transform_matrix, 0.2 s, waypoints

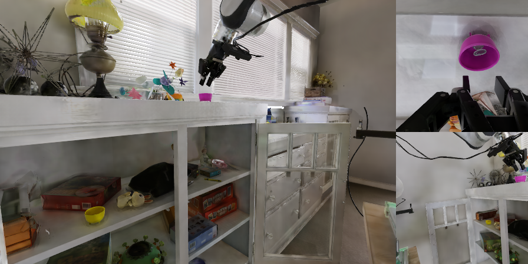R 676 -113 80, 53 -8 -84, 16 99 0, 37. Camera 193 559 -35, 61 -78 -11, -79 -61 -1
matrix: -0.830 0.161 0.534 0.676 0.138 0.987 -0.083 -0.113 -0.540 0.005 -0.842 0.080; gripper: 0.037

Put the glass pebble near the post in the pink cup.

matrix: -0.830 0.162 0.534 0.653 0.137 0.987 -0.086 -0.110 -0.541 0.002 -0.841 0.138; gripper: 0.070
